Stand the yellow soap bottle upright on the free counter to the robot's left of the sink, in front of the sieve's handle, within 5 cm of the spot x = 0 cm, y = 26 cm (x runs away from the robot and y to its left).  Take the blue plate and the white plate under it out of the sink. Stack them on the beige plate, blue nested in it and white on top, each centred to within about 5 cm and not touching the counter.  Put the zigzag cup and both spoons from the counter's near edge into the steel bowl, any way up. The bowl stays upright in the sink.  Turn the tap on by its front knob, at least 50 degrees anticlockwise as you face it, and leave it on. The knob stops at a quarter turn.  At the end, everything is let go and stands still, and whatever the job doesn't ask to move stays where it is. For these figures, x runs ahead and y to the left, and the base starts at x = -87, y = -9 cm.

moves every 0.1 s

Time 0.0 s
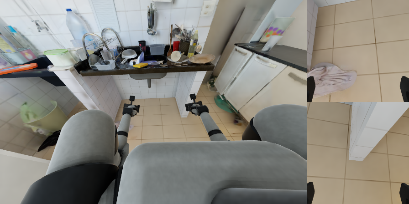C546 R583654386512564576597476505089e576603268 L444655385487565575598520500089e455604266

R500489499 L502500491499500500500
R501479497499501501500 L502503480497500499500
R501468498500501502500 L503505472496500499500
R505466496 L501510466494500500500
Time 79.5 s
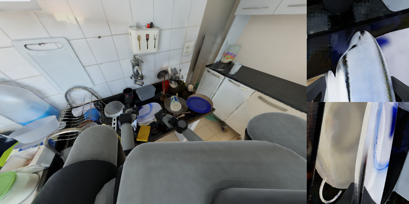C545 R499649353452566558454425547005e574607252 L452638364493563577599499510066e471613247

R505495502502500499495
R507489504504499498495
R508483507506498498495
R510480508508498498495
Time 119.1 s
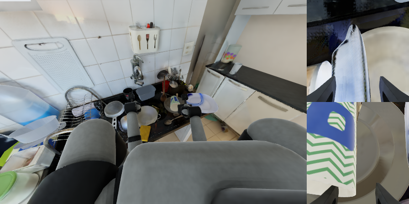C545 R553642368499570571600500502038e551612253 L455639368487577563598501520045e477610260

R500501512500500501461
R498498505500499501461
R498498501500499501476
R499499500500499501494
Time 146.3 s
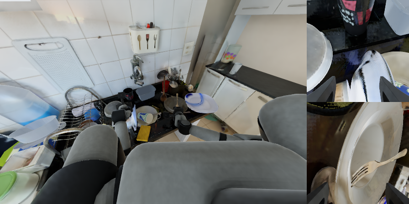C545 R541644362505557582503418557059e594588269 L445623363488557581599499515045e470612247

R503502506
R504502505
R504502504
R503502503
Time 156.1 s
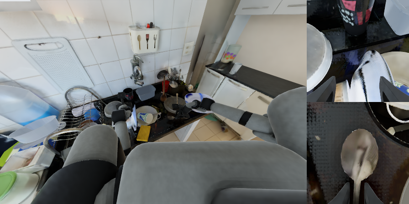C545 R536643345445583496493500600015e606569275 L445623363488557581599499515045e470612247

R498489501
R505501499
R503501498
R502500498
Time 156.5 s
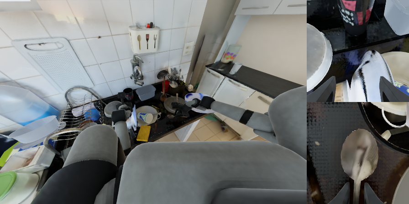C545 R536642346445584497494500600015e607568275 L445623363488557581599499515045e470612247

R502500498
R501500498
hold
hold
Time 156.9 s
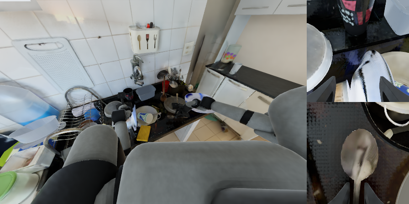C545 R536642345446584496494500600015e606568275 L445623363488557581599499515045e470612247

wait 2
R491498506499503499490
R482497512498506497490
R469494517497508497490
R463493519497509497490
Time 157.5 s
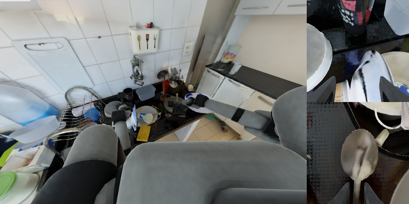C545 R530642349450587497504505600015e601570280 L445623363488557581599499515045e470612247

R466494520497509497490
R466494520497509497490
R466494521497509496490
R465493519497508496490
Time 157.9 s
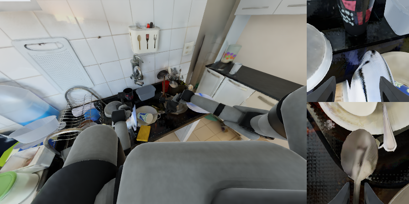C545 R518641357456590498518511598015e589574289 L445623363488557581599499515045e470612247

R464493520497510497490
R465495521497512498490
R472496516498509499490
R472496516498510500490
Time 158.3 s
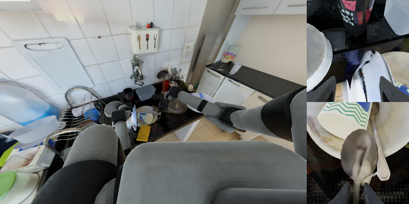C545 R506641363459591499531515594015e574576297 L445623363488557581599499515045e470612247

R472498521498514500490
R473502519498516502490
R470502514498516504490
R476508510497517505490
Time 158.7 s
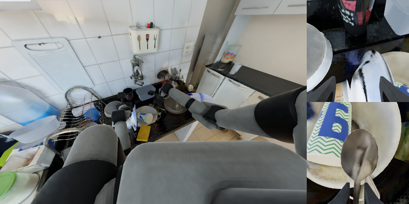C545 R497640372458590508552517584015e561578300 L445623363488557581599499515045e470612247

R482514506497517506490
R484514506498517507490
R485515506498516506490
R484518504498514505490
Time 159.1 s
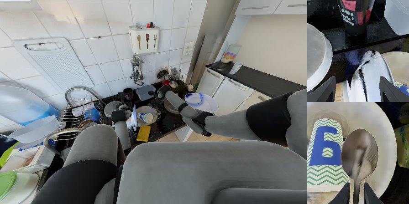C545 R492646376454587516568523569015e550584297 L445623363488557581599499515045e470612247

R484520505498512505490
R486523504499509505490
R489523502499507503490e479502497
R491518500499505502490
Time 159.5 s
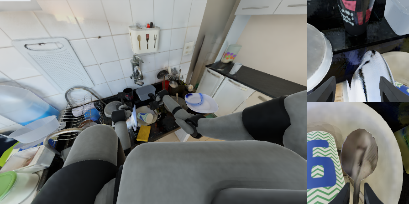C545 R488655378453586521575526560015e542586295 L445623363488557581599499515045e470612247

R492514500499503502490
R494511501
R497511500
R497509501
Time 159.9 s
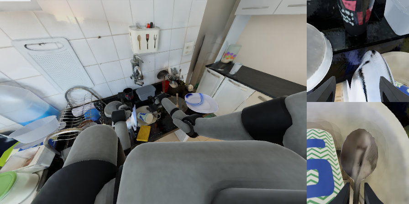C545 R487661377452585520576529559015e539585296 L445623363488557581599499515045e470612247

R497505503
R497503504
R497504503
R497505502
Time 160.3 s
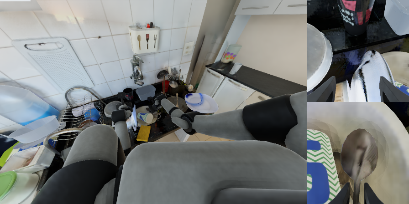C545 R486664377452585520576529559015e537582298 L445623363488557581599499515045e470612247

R498502502
R498498502
R498497502
R499498502
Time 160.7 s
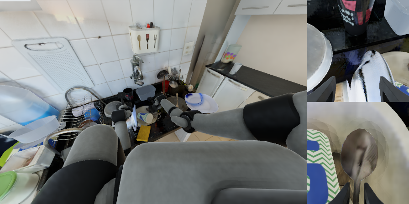C545 R486665377452585520576528559015e536581299 L445623363488557581599499515045e470612247

hold
R499498501
hold
hold
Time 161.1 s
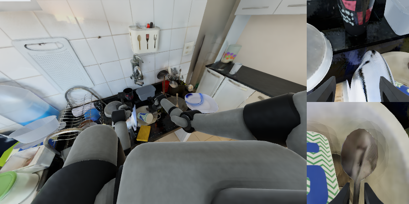C545 R485664378452585521576528559015e536581299 L445623363488557581599499515045e470612247

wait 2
R501500500500501500514
R500499500500501500512
R499499500500500501510
hold
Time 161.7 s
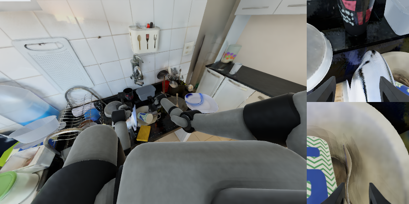C545 R485663379452585523576527558024e537581298 L445623363488557581599499515045e470612247

R500501498
hold
R503492497
R507483496
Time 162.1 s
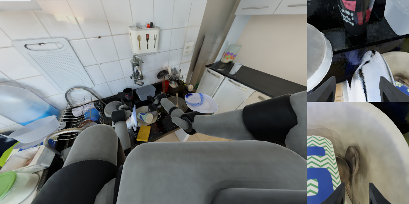C545 R485662379452585522576528559025e537582298 L445623363488557581599499515045e470612247

R516473495
R523469492
R522471489501500503537
R519475489502499506537
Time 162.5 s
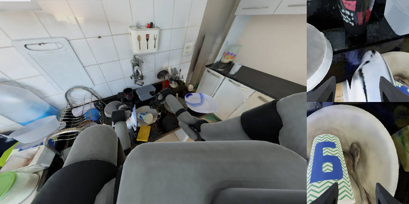C545 R492646377449582525575529560048e548592290 L445623363488557581599499515045e470612247

R517484487502499510523
R515488487503499513505
R514491487504499515500
R516491489505500516500
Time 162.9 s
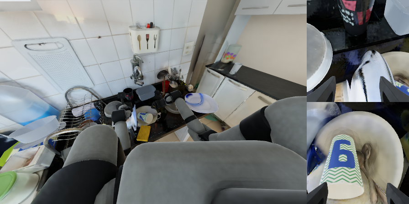C545 R496639372433569528567539563060e557599281 L445623363488557581599499515045e470612247

R514490489504500517500
R511489489504500517500
R507487495503501516500
R503484498502502515500
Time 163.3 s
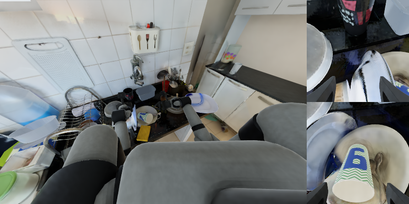C545 R500635368419550531557551565060e560604272 L445623363488557581599499515045e470612247

R498480504500505515500
R494476509499506515500
R487472514497508514500
R484471519495509514500
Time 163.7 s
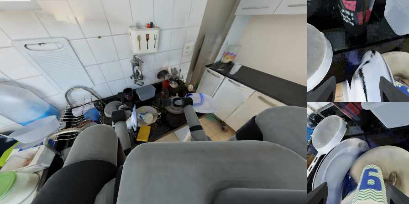C545 R496625372414534538551563559060e553605271 L445623363488557581599499515045e470612247

R481470523493510513500
R480471525492511512500
R478469525492511513500
R478469525491511514500
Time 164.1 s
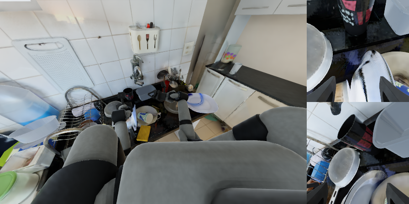C545 R489614381415525547547575546060e539602276 L445623363488557581599499515045e470612247

R478472524490511513500
R478472524491511513500
R478470524491511513500
R479471524491511513500
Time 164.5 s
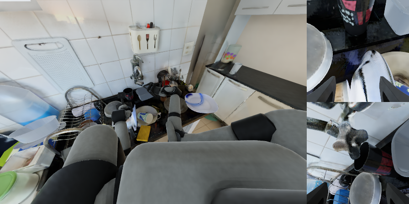C545 R479602392420517558537589526060e522593282 L445623363488557581599499515045e470612247

R488482515495507509500
R497494505498503504500e500498502
R503505500e506504499
R502508499
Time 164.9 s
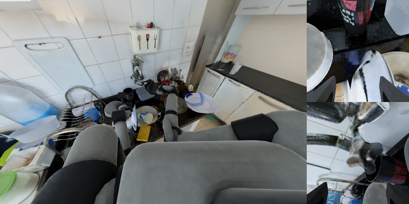C545 R477599394421513560532592522060e519590283 L445623363488557581599499515045e470612247

R501503501
R501501501
hold
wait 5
R497500505
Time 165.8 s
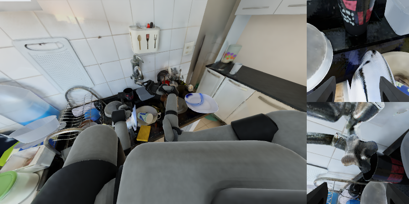C545 R477600394422514560533592521060e519590283 L445623363488557581599499515045e470612247

R495500509
R491496514
R490493517e512491517
R490491515e515493516
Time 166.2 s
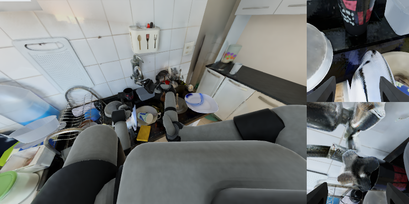C545 R473600400422513561531593520060e521586288 L445623363488557581599499515045e470612247

R496496508
R499500506
R497501507
R496499507e513496510
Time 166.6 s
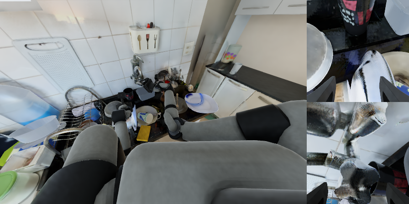C545 R472600403422514561532593520060e524584291 L445623363488557581599499515045e470612247

R495495507e516497510
R497499506
R496499505
R496497505
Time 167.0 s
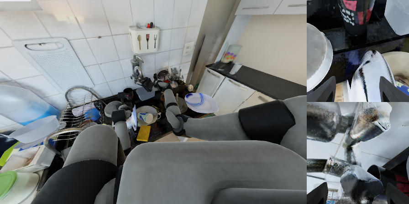C545 R470600405422515561533592520060e528583295 L445623363488557581599499515045e470612247

R499496504501500500467e508496506
R499497501501499500467e508499503
R500500499501499499480
R499498500501499499485
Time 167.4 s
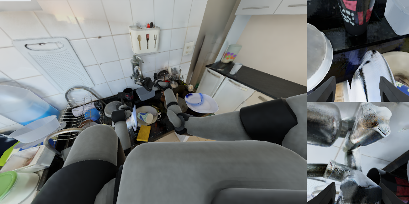C545 R470600406422514561532592520044e529582296 L445623363488557581599499515045e470612247

R499498499501499499485
R499498499501499499485
R499498499504499498490
R499499499508499496490
R499499499513499494490
R500497500517499492490
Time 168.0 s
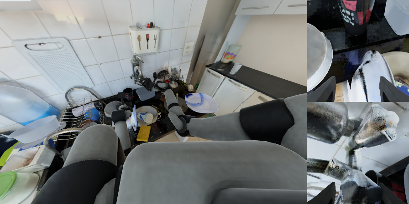C545 R470600406422511561539586533044e532584295 L445623363488557581599499515045e470612247

R501498501517499491490e517507498
R501499501517499492490e517506499
R500499500517499492490
R501500500518499491490
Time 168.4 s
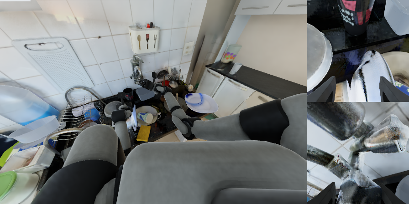C545 R470599406422504562547570554044e537587294 L445623363488557581599499515045e470612247

R501499500518499491490
R500499500517499491490
R500499500517499491490
R500499500517499492490
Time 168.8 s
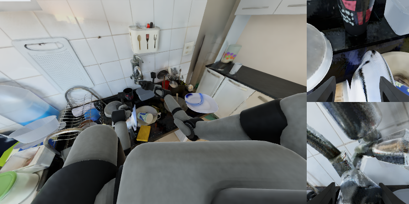C545 R470599406421498561553549570044e540588294 L445623363488557581599499515045e470612247

R500499500517499492490
R500500500517499491490
R500500501517499491490
R500500501517500491490
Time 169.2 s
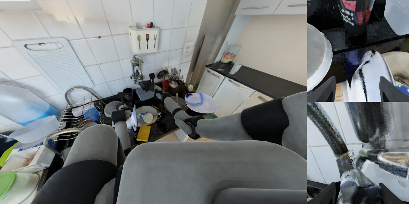C545 R470599405420492559556522580044e541587295 L445623363488557581599499515045e470612247

R499500500516499491490
R500502501516499492490
R501502501508500496490
Re498499500
